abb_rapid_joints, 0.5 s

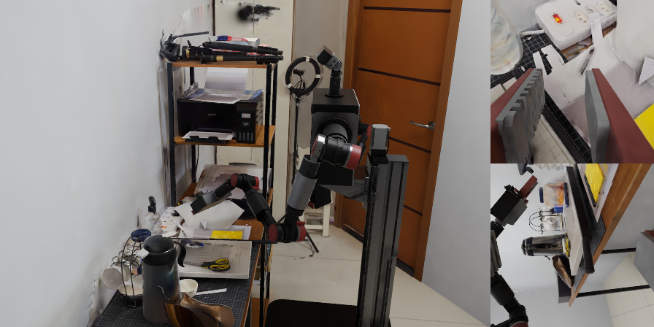R joints 63 -50 -140 -92 39 -41 64, 115 -196 120, 80 57 -17, -14 -10 -98, 70. L joints -106 -91 146 -98 7 63 -26, 522 65 162, 62 -42 -66, -57 -82 -1, 22. Camera 84 1768 1005, 13 -93 -34, -99 -14 0
T_ROB_R: MoveAbsJ [62.8,-49.9,-140.2,-91.6,39.3,-41.2,63.8], vmax, fine, tool0;
T_ROB_R: g_MoveTo 70.0;
T_ROB_L: MoveAbsJ [-105.9,-90.5,145.9,-97.8,7.3,62.9,-26.4], vmax, fine, tool0;
T_ROB_L: g_MoveTo 21.6;

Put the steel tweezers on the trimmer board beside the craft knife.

T_ROB_L: MoveAbsJ [-108.1,-95.2,144.4,-84.3,9.9,56.4,-29.3], vmax, fine, tool0;
T_ROB_L: g_MoveTo 20.9;
